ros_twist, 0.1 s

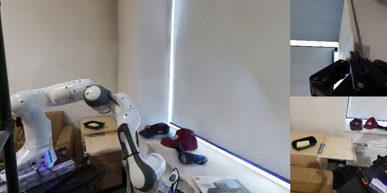R 116 -856 57, -4 -100 -6, -5 6 -100, 2. Camera -377 -814 531, 88 45 -13, 46 -89 1

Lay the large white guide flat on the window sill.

twist: {linear: {x: 0.000, y: 0.000, z: 0.000}, angular: {x: 0.00, y: 0.00, z: 0.00}}
gripper: {position: 0.026}
